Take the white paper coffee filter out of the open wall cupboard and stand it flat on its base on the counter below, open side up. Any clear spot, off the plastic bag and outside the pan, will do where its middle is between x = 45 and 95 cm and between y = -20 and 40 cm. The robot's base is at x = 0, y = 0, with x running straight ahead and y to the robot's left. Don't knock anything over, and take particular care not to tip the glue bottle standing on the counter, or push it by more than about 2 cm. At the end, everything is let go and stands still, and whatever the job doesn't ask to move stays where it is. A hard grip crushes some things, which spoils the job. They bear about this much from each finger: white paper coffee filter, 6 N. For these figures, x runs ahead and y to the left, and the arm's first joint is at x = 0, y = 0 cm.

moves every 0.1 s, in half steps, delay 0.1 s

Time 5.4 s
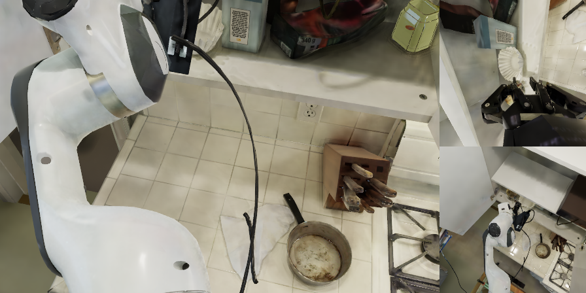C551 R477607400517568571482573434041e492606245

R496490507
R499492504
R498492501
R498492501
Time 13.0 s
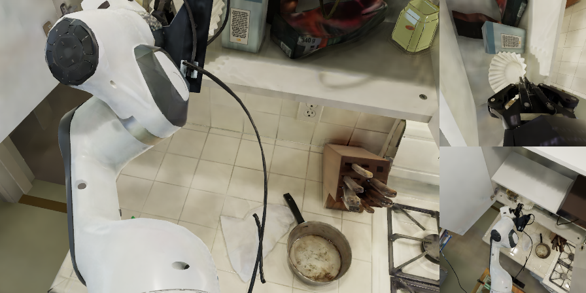C551 R481610404522552582485585450008e493604239

R499506372496514499500
R498508376496514499500
R496510375497514497500
R494512375497514497500
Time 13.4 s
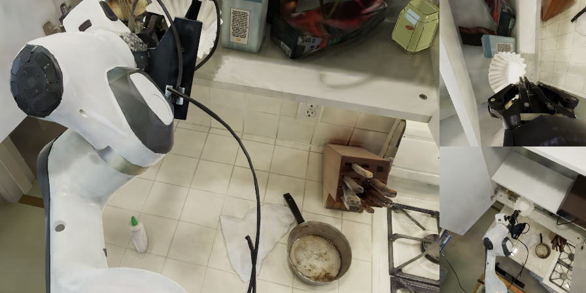C551 R480609390527552581482585451008e492601226

R495512379497514497500
R495516379497514497500
R495520379497514497500
R494522383499514498500
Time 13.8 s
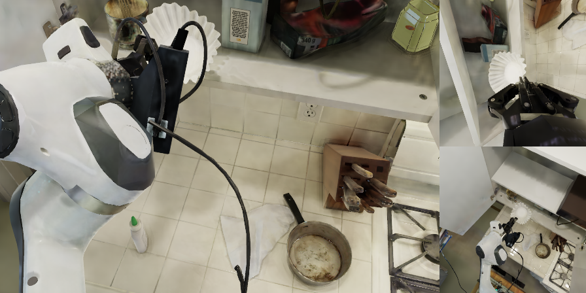C551 R478610376532553579479585452008e491599214

R494538389499514498500
R497554394499514498500
R498562403497512497500
R500576418497510497500
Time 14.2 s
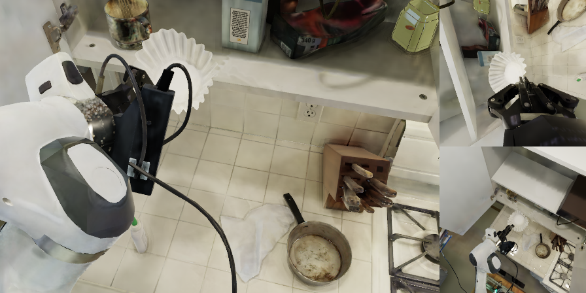C551 R477614363536553576475585453008e490600203

R501586434499510498500
R503594442499510498500
R502570459499506498500
R502568465501504498500
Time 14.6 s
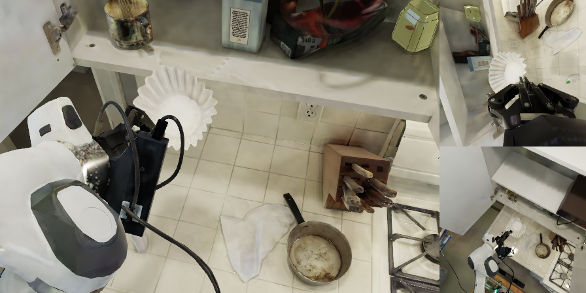C551 R476627355540555574473584453008e490601196

R503570470501504496500
R503582470503504497500
R502562473
R504566472501504496500
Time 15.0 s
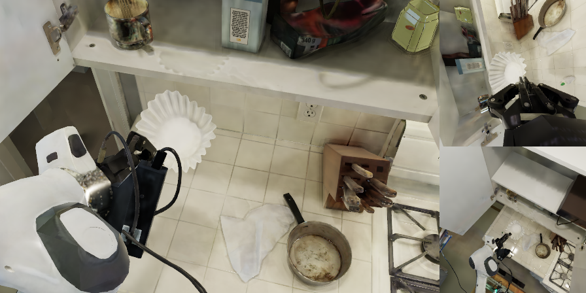C551 R475638353541555572472583453008e489601195

R506566473501506496500
R507578471503506497500
R506558475
R506564475
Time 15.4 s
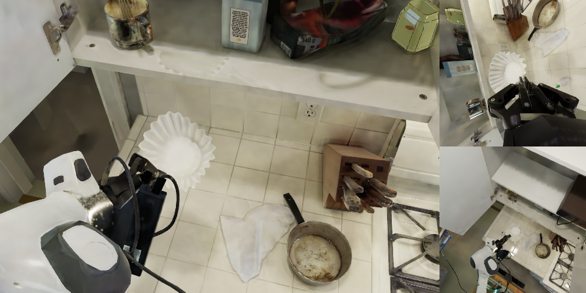C551 R475650351543556571470583453008e488602194

R506566475501504496500
R506578475501506496500
R504558478
R503564482
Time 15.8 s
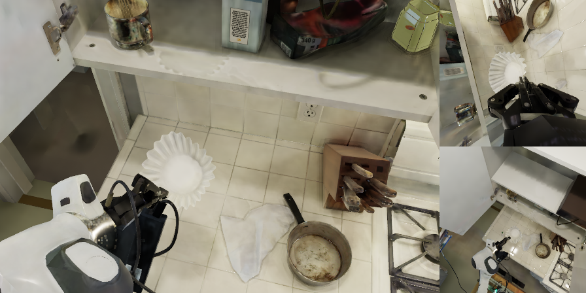C551 R475661348545556570470583453008e486602194

R503570484502504499500
R503584484
R502568488
R501574490498502499500
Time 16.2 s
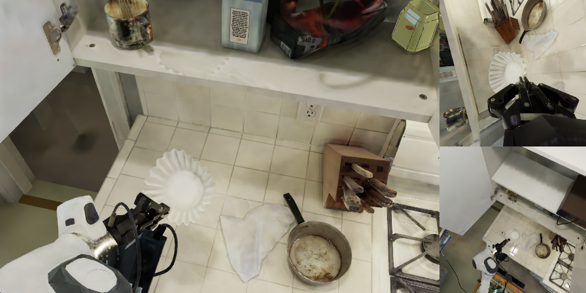C551 R475671345546555570469584455008e484602195

R500578492498504499500
R498590491
R498572493
R498578493498504501500
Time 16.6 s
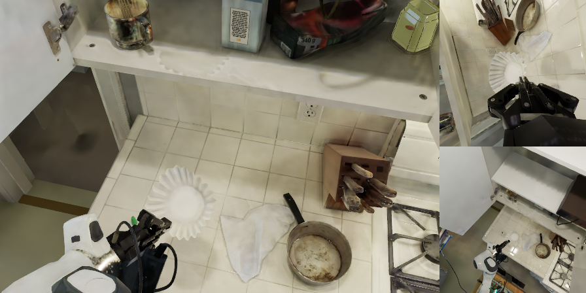C551 R475682343548554569468584456008e483601198

R500580494
R498590491498506499500
R500572492
R500576492496504499500
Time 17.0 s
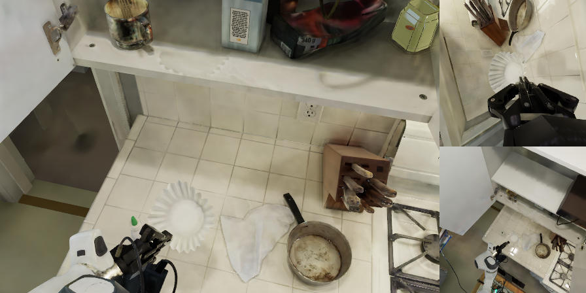C551 R474694342548555568467583456008e482601203

R502578492498506499500
R503586489499506498500
R502598488496506499500
R501602490493506502500
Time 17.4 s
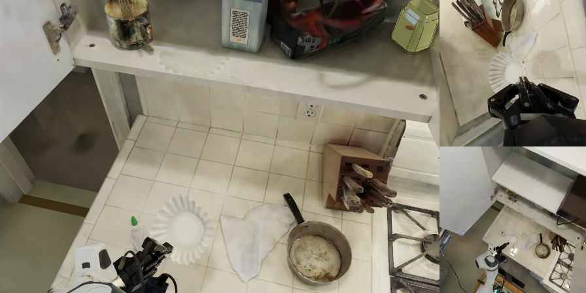C551 R474705340549555567466583456008e482600211

R502580494493506502500
R503580497491504503500
R502580501488504505500
R498564506490502505500
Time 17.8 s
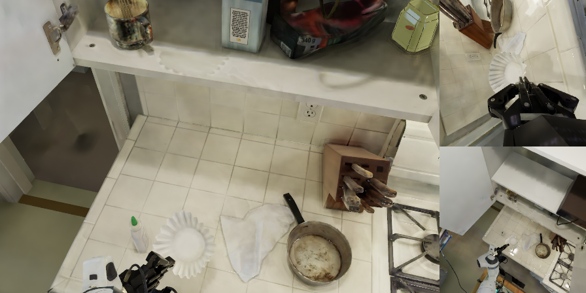C551 R474718338549559564463581454008e484600221

R498564508489502507500
R497560511489502507500
R497556510489502507500
R499544510490502505500
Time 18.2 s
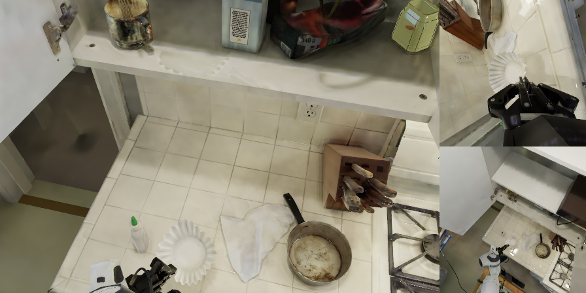C551 R474728337547564561460577450008e487601229

R499538510486502510500
R499532510483502514500
R500528508481500515500
R500526506476500516500
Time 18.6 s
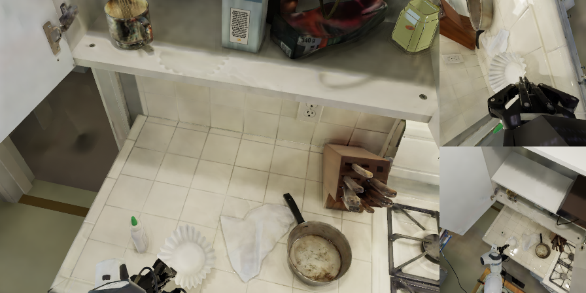C551 R473733338544569557456572446008e489603235

R501524504474500517500
R499522504473500519500
R499518504479500514500
R499516504479500513500
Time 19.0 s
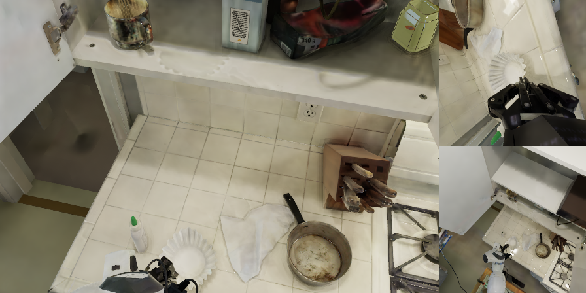C551 R474737338539578549451563440008e491603237

R495518503479500513500
R495514503484498512500
R496508505489498509500
R499506504492498506500
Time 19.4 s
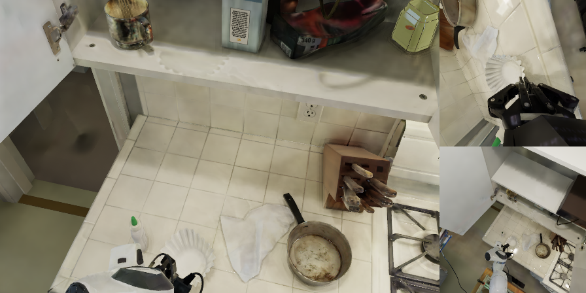C551 R474738338535583544448556436008e492603238

R497502503494500505500
R497502503495500503500
R497500503
R497500503
